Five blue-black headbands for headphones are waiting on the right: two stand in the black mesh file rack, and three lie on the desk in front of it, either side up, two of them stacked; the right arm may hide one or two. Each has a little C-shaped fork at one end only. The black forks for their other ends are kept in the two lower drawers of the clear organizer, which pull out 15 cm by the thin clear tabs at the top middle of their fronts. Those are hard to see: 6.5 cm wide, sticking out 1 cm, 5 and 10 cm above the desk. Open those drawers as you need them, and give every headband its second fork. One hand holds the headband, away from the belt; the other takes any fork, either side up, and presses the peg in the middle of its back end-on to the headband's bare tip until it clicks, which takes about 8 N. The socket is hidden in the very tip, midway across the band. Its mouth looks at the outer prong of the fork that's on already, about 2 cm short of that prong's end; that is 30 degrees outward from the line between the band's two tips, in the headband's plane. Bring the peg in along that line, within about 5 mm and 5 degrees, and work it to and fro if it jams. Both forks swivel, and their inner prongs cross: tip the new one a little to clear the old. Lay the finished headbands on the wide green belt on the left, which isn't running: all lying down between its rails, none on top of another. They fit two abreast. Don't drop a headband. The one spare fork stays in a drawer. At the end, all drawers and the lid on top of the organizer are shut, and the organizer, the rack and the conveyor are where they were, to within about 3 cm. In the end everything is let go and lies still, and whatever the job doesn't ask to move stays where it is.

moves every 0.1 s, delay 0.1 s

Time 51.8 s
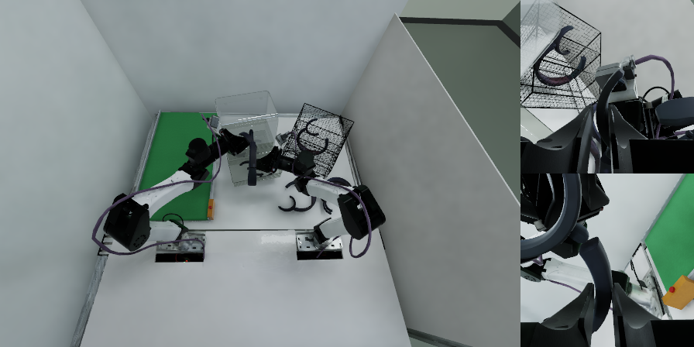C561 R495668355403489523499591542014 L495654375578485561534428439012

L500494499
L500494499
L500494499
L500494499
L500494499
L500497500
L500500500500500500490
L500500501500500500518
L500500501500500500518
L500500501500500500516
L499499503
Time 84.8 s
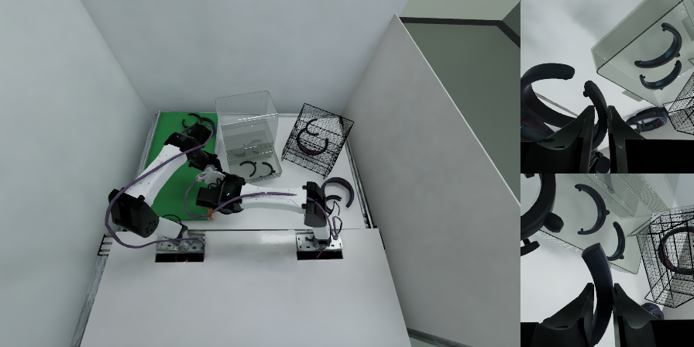C561 R484684346500553585557430544014 L460692359517596521541474587010

hold
hold
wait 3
R502499500
R502499500
R502499500
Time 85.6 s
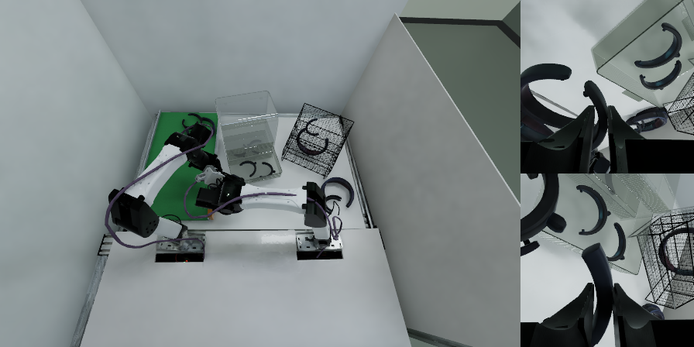C561 R483684346499553585557430544014 L460692359517596521541474587010

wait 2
R501502500
R501503500
R501503500
R501503500
R500502500
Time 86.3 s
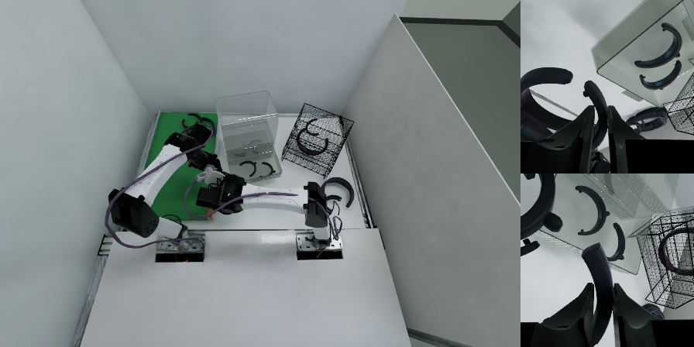C561 R484684346499553585557431544014 L460692359517596521541474587010

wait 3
R499503498500499499490 L502500499
R497505497500499498490 L504500498500501499492
R497506496 L505500497
R496507496500499497490 L505500497500502499492
R496507495500498497490 L504499497
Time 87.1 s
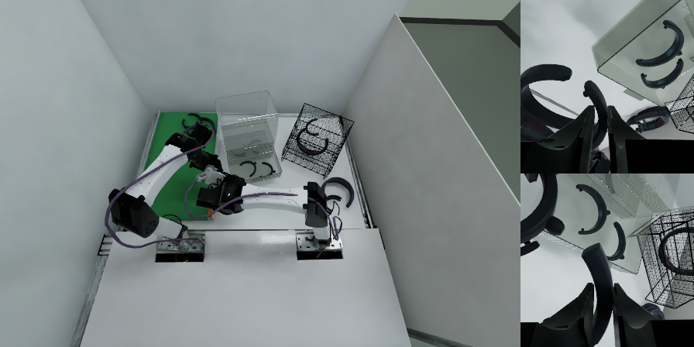C561 R484684345499553585557430544014 L461692358517596520542474587010

R496506495500498497490 L504498498
R496507495500498497490 L503498499
R496507496 L502498498
R497506497 L502499498
R497507497 L502499498
R497506497 L502499498
R497506498 L501499498
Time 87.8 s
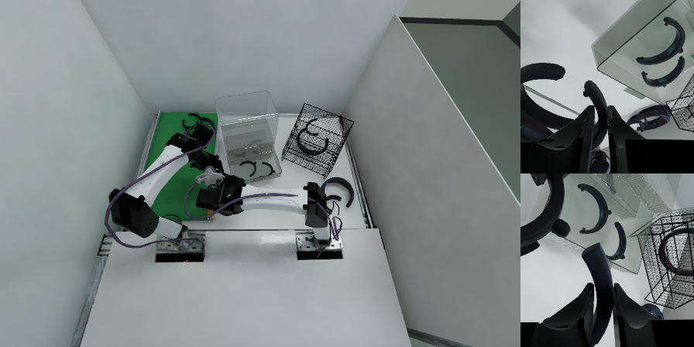C561 R484684345499553585556430545014 L462692358518596521543474587010

R496506498 L501499499
R496505499
R497503499 L501498499
R498500499 L501498500
L500498501
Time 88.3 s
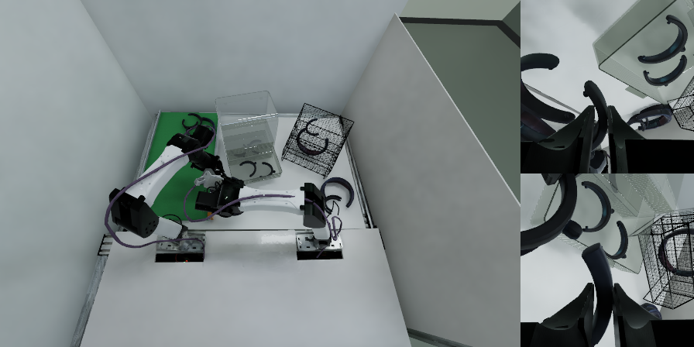C561 R483686344499553585554429545014 L463692358518596520543474587010

R500498501 L499498501
L499498502
L499498502
L499499502
L499499502
L499499502
L499499501
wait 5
R500500500 L500501500499499500492
R500501500 L500502499498497499492
R499501499 L502501499498497498492
R498502499499500501490 L505500499498497498492
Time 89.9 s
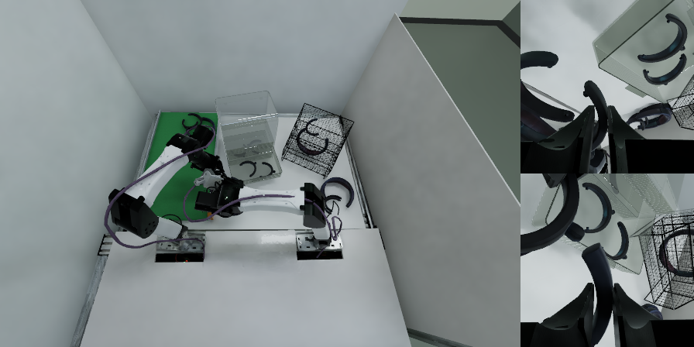C561 R483686344499553585554429545014 L463692358518596520542474587010

R495504498498499502490 L510497500498498496492
R492506496497499503490 L514495501499498494492
R487510494495498505490 L519490503500498491492
R481513491494497507490 L525486504501499488492
R471519486491495511490 L536478506502501482492
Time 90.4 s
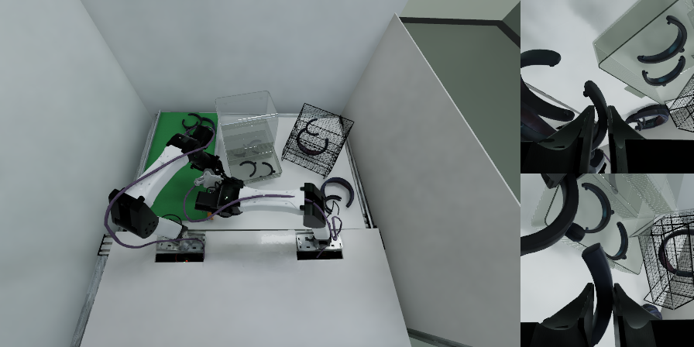C561 R483686344499553585554429545014 L462692357518596520540475588010

R460526480488494515490 L547469508504502476492
R453529477486492517490 L553463509505503472492
R447532473484491519490 L558458509506504468492
R445532472483491520490 L560456509506505467492
R444533471483491520490 L562454509506505466492
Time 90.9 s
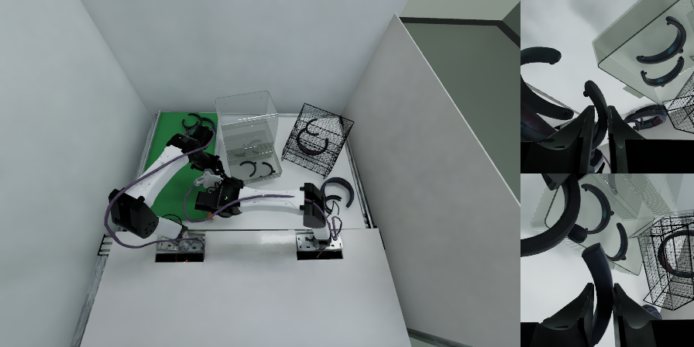C561 R482686344498553585554429545015 L463692357519596519539474589010

R446532472483491519490 L560455509506505467491
R446532472483491519490 L560454509506505467491
R453528476486492517490 L552461509505504472491
R461523480488494514490 L545468508505504476491
R469519484490495512490 L537474507504503481491
R476515488492496509490 L530481506503502485491
R487509493495498505490 L519489504502502491491
R498502498498500502490 L508497502500501497491
R501500499499500500490 L504499500500501500491
R504498500500501498490 L500501500499501502491
R504498499
R504498499
R504498499
R504498499
R504498499
R504499499
R503498499
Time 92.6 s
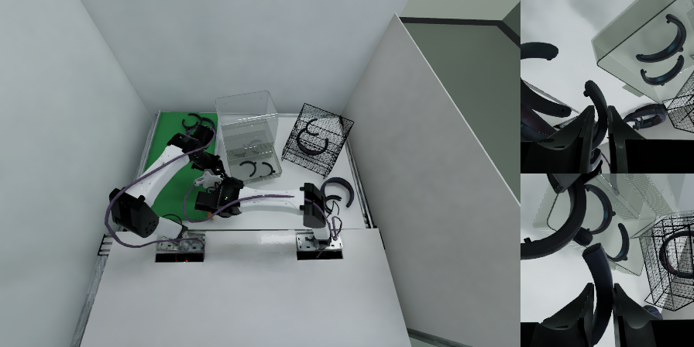C561 R482686344498553585554429545014 L463692357518597519539475589010

R502498500
R501498500
hold
hold
L498501499
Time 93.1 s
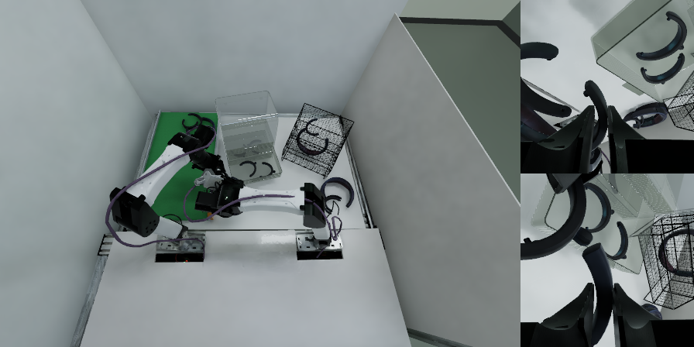C561 R483686344499553585554429545014 L464691357519596519539475588010

L498501499
L498502499
L498502499
L498502499
L498502499
L498502499
L498502499
L498502499
L499501499
hold
L499501499
L498501500
L498501500
L499500498499501500526
R501501500 L500499497499502500526
L495496496498503500522
